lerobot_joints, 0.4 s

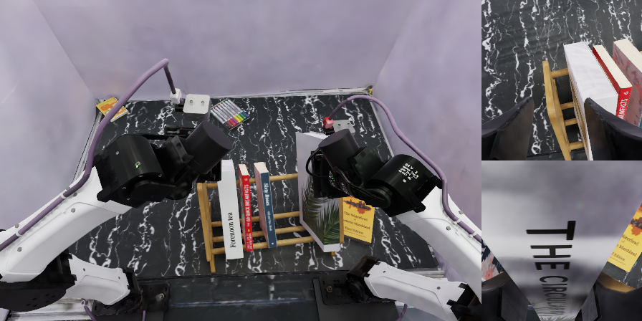R joints 38 58 72 -68 20 28, 198 -198 246, 65 6 -76, 8 -100 -1, 40. L joints -64 81 103 -74 -43 -41, 217 84 338, 81 -10 -58, -12 -99 0, 50. Camera -119 4 830, 56 -1 -83, -4 -100 -2
{"right_j1.pos": 38.2, "right_j2.pos": 58.3, "right_j3.pos": 71.6, "right_j4.pos": -67.6, "right_j5.pos": 19.9, "right_j6.pos": 27.8, "right_grip.pos": 43, "left_j1.pos": -63.9, "left_j2.pos": 81.5, "left_j3.pos": 102.6, "left_j4.pos": -73.9, "left_j5.pos": -42.8, "left_j6.pos": -41.5, "left_grip.pos": 53}

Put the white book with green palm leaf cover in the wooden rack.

{"right_j1.pos": 38.1, "right_j2.pos": 56.5, "right_j3.pos": 66.7, "right_j4.pos": -64.5, "right_j5.pos": 19.5, "right_j6.pos": 26.8, "right_grip.pos": 31, "left_j1.pos": -63.9, "left_j2.pos": 81.5, "left_j3.pos": 102.6, "left_j4.pos": -73.9, "left_j5.pos": -42.8, "left_j6.pos": -41.5, "left_grip.pos": 52}
